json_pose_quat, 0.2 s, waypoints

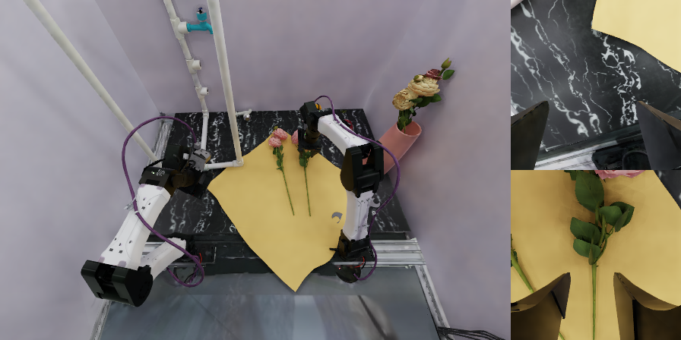R 416 -195 83, 24 -2 -97, -3 -100 2, 43. L 218 278 160, 48 -7 -87, -43 -89 -16, 86. Camera -122 25 852, 51 2 -86, 0 -100 -2
{"right": {"position": [0.416, -0.195, 0.083], "rotation": [0.009, 0.993, -0.012, 0.120], "gripper": 0.043}, "left": {"position": [0.218, 0.278, 0.160], "rotation": [0.024, -0.939, 0.236, -0.250], "gripper": 0.086}}

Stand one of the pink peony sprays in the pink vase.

{"right": {"position": [0.413, -0.195, 0.078], "rotation": [0.003, 0.996, -0.013, 0.093]}, "left": {"position": [0.218, 0.277, 0.160]}}
